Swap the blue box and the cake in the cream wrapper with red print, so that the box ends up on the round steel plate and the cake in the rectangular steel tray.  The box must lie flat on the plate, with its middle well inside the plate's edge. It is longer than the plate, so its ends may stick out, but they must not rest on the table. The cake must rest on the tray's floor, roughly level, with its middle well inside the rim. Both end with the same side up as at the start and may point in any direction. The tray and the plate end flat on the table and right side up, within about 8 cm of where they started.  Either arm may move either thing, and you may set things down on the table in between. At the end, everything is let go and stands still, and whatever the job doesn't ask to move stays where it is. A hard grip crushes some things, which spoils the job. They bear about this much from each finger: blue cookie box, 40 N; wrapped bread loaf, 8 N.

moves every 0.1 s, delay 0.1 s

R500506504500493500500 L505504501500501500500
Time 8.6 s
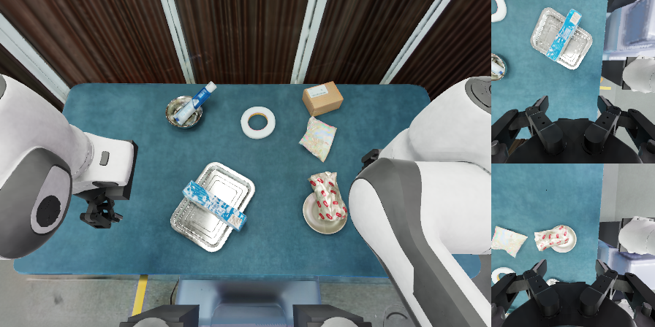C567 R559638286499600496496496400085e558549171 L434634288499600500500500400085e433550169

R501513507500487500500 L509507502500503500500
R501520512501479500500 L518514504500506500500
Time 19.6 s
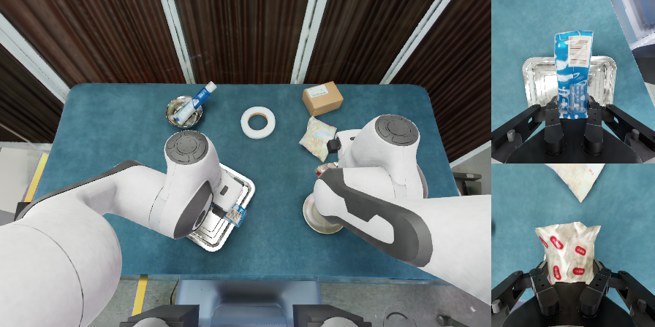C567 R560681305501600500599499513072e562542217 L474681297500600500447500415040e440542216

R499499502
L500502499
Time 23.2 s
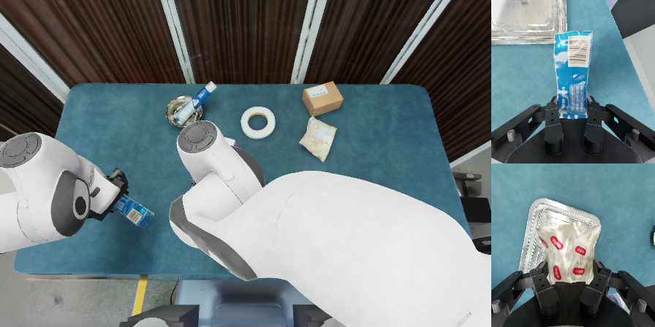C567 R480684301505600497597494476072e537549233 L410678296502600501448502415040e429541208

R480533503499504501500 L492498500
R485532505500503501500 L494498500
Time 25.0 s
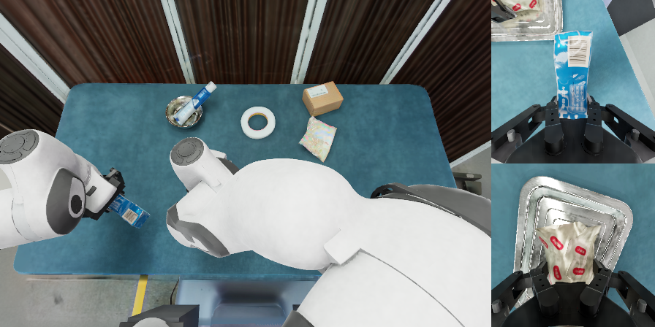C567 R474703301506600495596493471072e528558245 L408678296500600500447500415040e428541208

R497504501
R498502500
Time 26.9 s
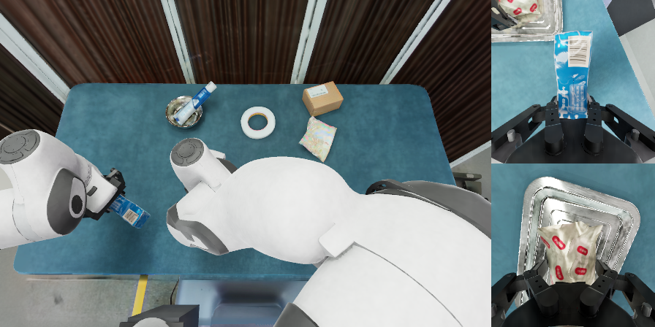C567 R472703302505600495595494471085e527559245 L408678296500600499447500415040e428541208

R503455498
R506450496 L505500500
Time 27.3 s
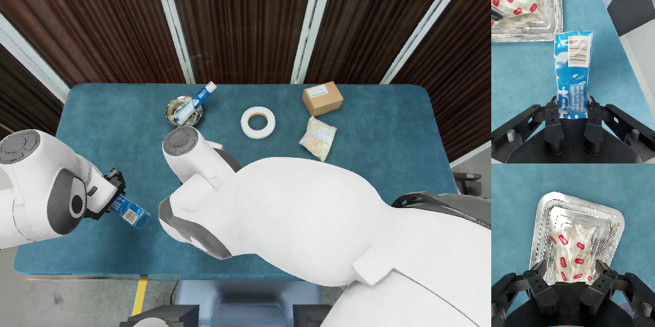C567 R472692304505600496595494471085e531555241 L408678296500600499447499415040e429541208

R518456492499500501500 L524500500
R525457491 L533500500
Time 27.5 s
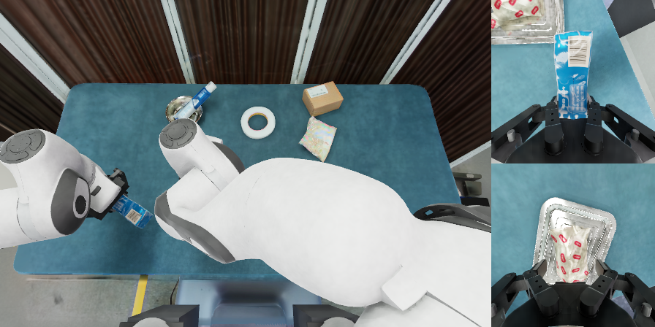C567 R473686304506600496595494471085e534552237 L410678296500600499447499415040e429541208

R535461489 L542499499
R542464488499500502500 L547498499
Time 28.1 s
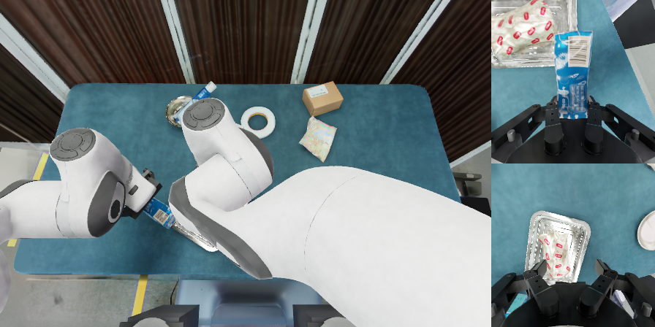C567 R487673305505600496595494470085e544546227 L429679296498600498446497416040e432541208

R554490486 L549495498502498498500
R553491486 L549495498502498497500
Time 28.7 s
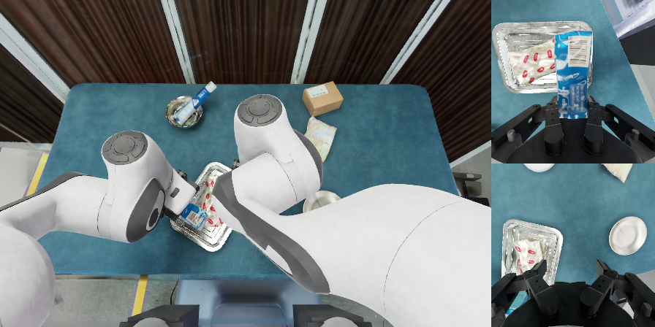C567 R509670304505600496595494470085e552543218 L450679295498600498446498416040e434541208

R551494490502499503500 L550496504502498498500
R550494490502499502500 L550497505501498497500
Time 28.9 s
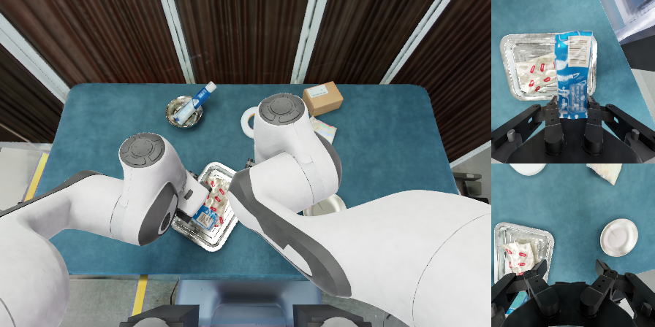C567 R517669304505600495595494470085e554542215 L457678294498600499446498416040e435541207

R550494490502499502500 L551499505500499497500
R550495491502498502500 L551500506
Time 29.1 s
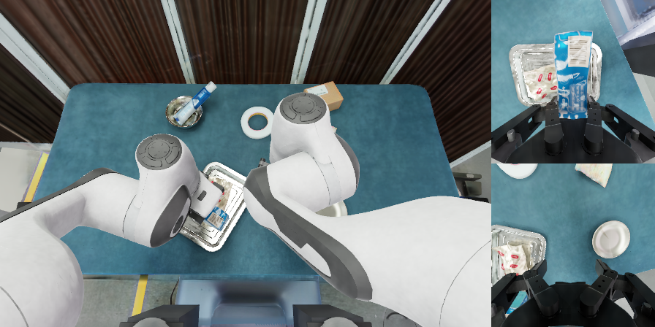C567 R524668304504600495595495470085e556542213 L464678294498600500446499416040e437541208

R550495491502498502500 L551501506
R550495491503498501500 L552501505
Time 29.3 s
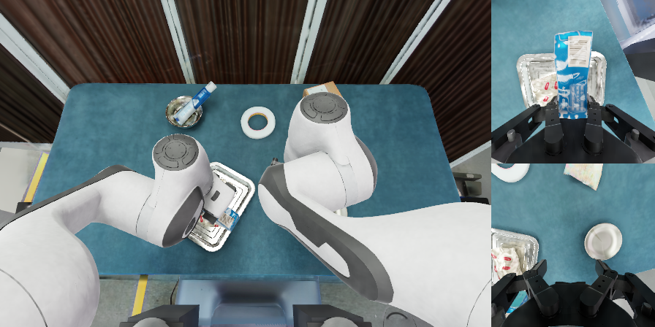C567 R531668304503600495595495470085e558541210 L471678294498600500446499416040e438542209

R550495491503498501500 L552501505499498498500
R549495491503498501500 L553501504499498498500
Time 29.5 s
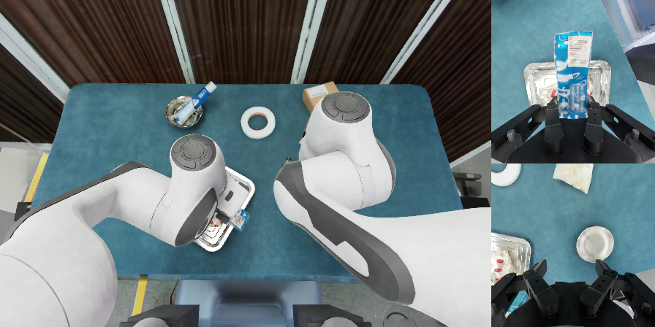C567 R539667304503600496595495470085e560541208 L478678294498600501446500416040e439542211

R548496491502498502500 L553501504
R548496491502499502500 L552501504
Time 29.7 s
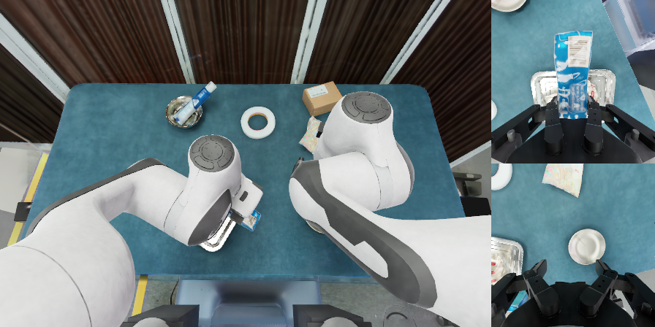C567 R546666303503600496595496470085e561541206 L485678294498600501446500416040e441542214

R548496491 L551501505
R548497491 L550501505
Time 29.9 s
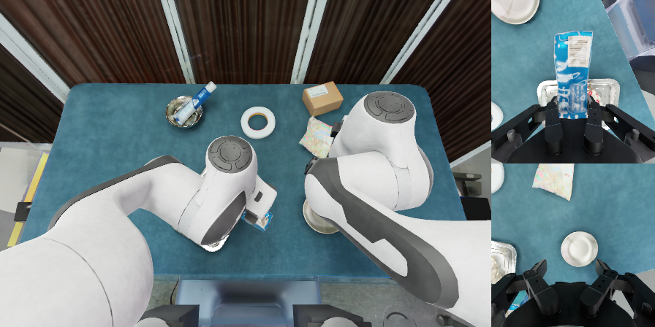C567 R554666303503600497595496469085e563541205 L493678294499600501446501416040e443543216

R547497491 L549501505
R546497491502498501500 L549501505
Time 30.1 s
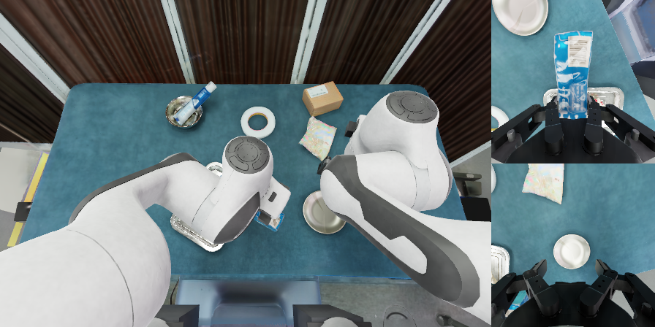C567 R561665304503600497595497469085e564542203 L500678294500600501447501415040e445543219

R546497491501498501500 L549501505
R545496491501498501500 L549501505
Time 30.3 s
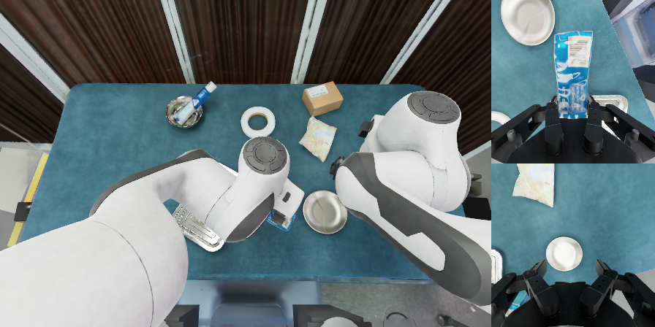C567 R568665303503600498595497469085e565542203 L507678294501600502447502415040e447544221

R545496492501498502500 L549501505
R546495494501498501500 L549501506
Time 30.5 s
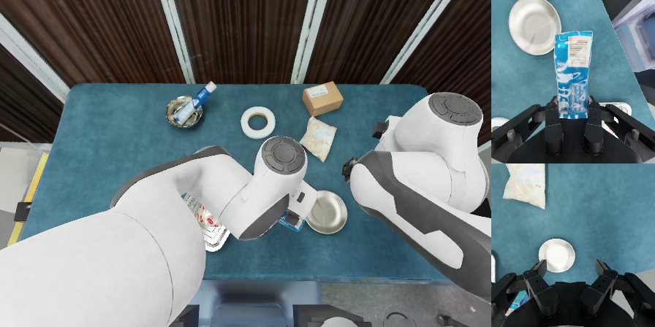C567 R575665303502600498595497469085e566542202 L514678294501600502447502415040e449545224

R546495495 L549501506
R547495496501498501500 L549501506
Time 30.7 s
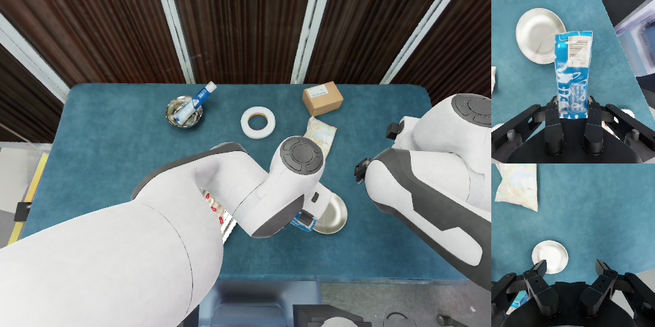C567 R583664302502600498595498469085e566542201 L521678293501600501447502415040e451546227

R546496496 L550502506
R547497496 L550503506
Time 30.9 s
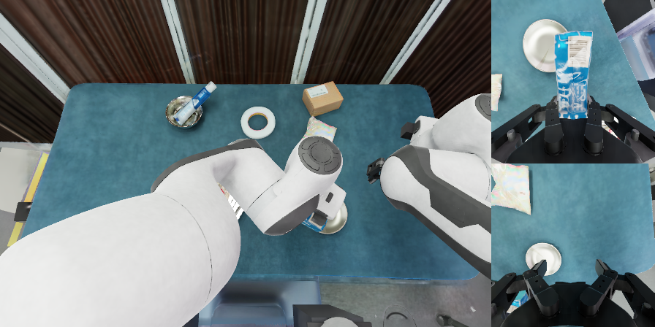C567 R590663302501600500595498469085e567542201 L528678293501600501447502415040e454548230

R548499497 L550506506
R548500497 L549508506
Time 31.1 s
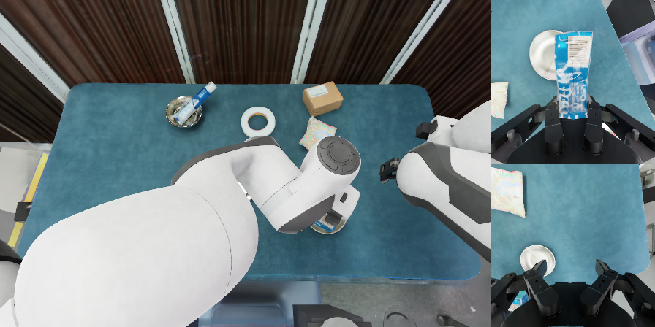C567 R597662302501600501595499469085e568542201 L535678293501600501447502415040e457550233

R548501498499498501500 L548512506
R548501498 L547516507
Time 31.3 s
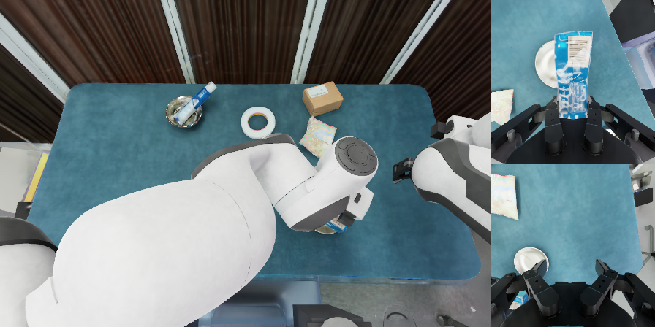C567 R604661302501600501595499469085e569542202 L542679293501600501447502415040e460552236

R546501498 L543524507
R541501499 L537530508
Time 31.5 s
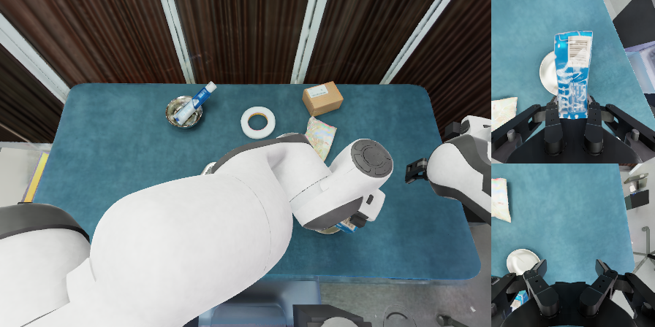C567 R612661301502600501595499470085e569542204 L549681293501600501447501415040e463555239

R528502500 L525526509
R517502500 L515527510
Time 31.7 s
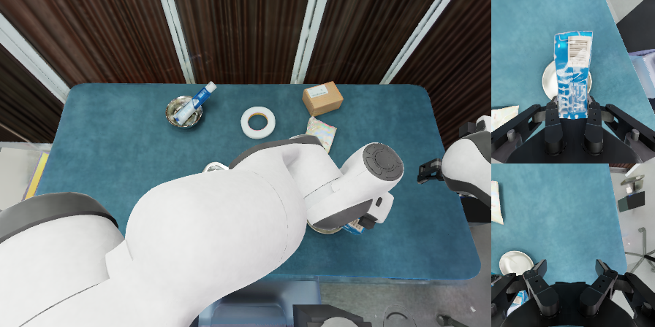C567 R618661301502600501595498470085e570542206 L554685292501600500447501415040e467558242

R509503500 L508524511
R505503500499499503500 L505522511
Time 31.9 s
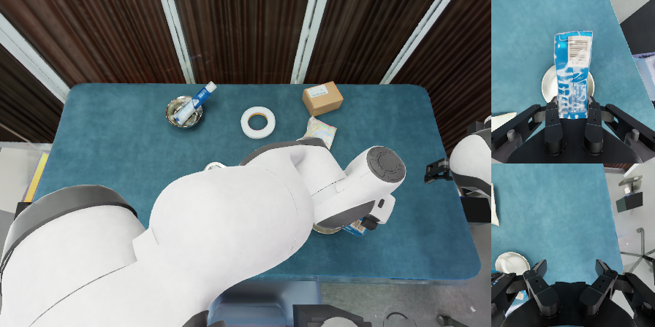C567 R621660301503600501595498470085e570542208 L556689292500600499447499415040e470561245

R503503499499499503500 L505517511
R501503499 L505515510
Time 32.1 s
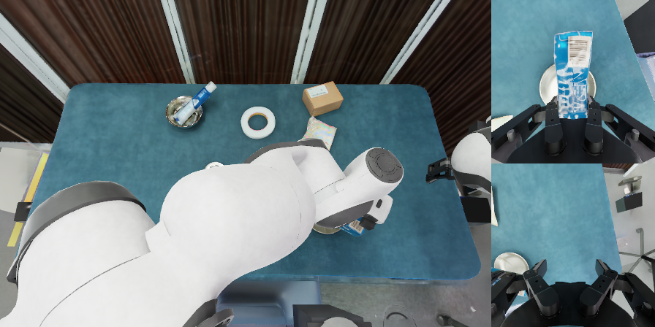C567 R622660301503600501595498470085e570542209 L556692292499600499447498415040e471563246

R500503498 L505513510
R498503498 L505512509
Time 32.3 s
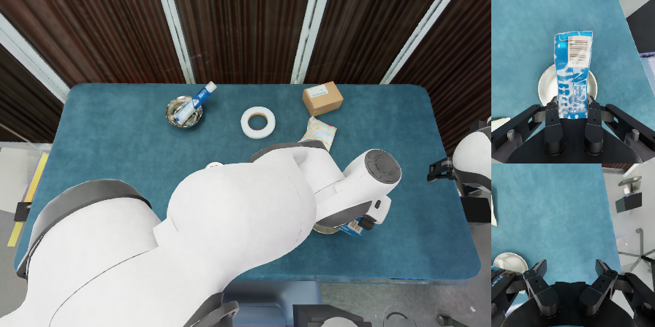C567 R623661301503600501596498471085e570542209 L556694292499600498447498415040e472564247

R498503498 L505509509
R498503498 L504509509
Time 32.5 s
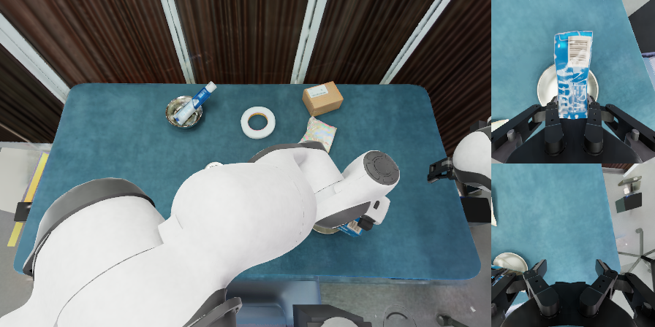C567 R623661301502600501596498471085e570542209 L556695292499600498447498415040e472565248

R498502499 L504509510
R498501500 L504508510
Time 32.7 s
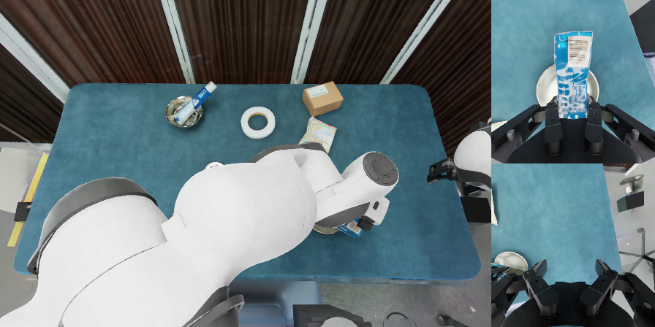C567 R623661301501600500596499471085e570542210 L557697292499600498447498415040e473565248

R498501501 L504508510
R498500501 L504507509
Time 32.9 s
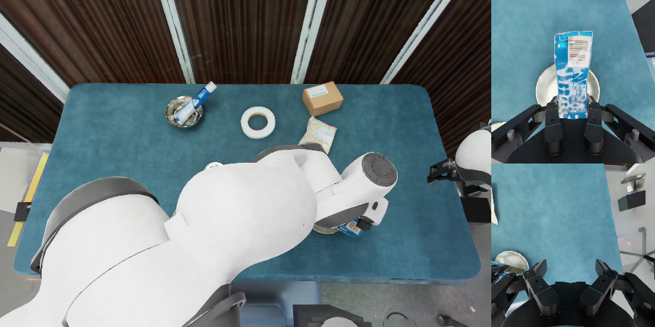C567 R623661301500600500596500471085e570542210 L557698292499600498447498415040e473566248

L504506509
L504504509
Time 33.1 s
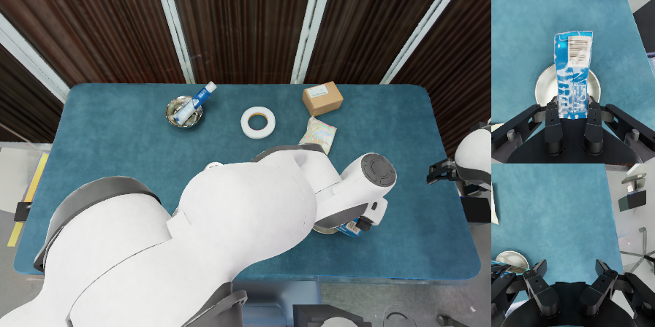C567 R623661301500600500596500471085e570542210 L557698292499600498447498415040e473566249

L504503509
L503502509
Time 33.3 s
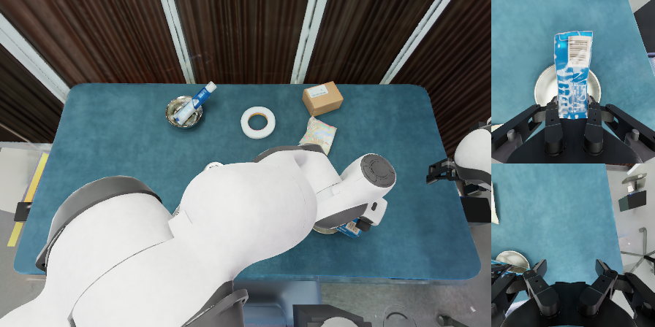C567 R623661301500600500596500471085e570542210 L557699292499600498447498415040e474567249

L503501510
L503501508
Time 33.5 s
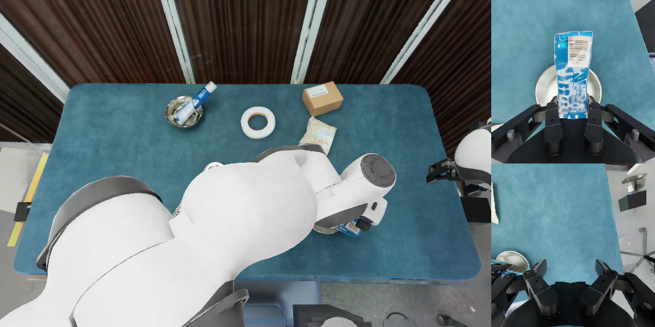C567 R623661301500600500596500471085e570542210 L557699293499600499447498415040e474567249

L502501505
L501501502
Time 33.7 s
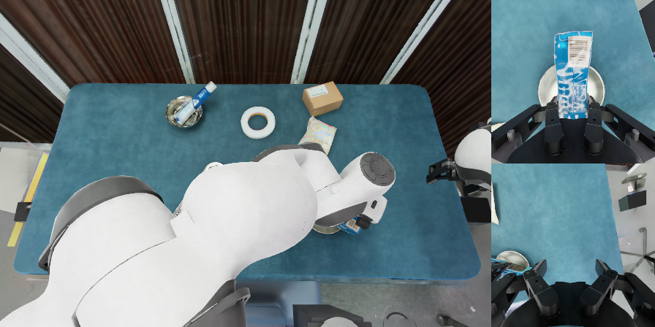C567 R623661301500600500596500471085e570542210 L557699294499600500447499415040e474567249

hold
hold
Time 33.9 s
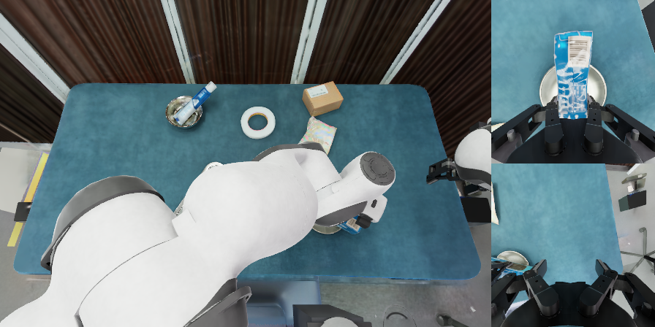C567 R623661301500600500596500471085e570542210 L558699295500600500447500415040e474567249

hold
hold
L500500500500500500532
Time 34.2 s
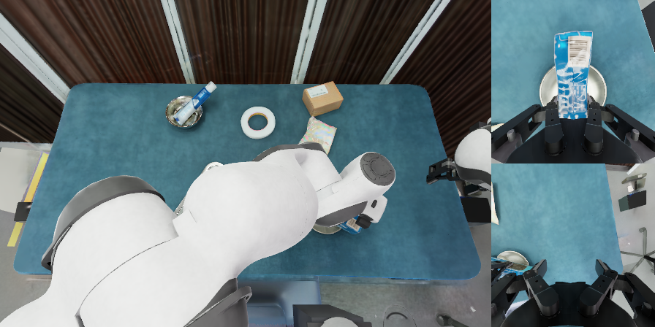C567 R623661301500600500596500471085e570542210 L558699295500600500447500415040e474567249

L500500500500500500532
L500500500500500500530
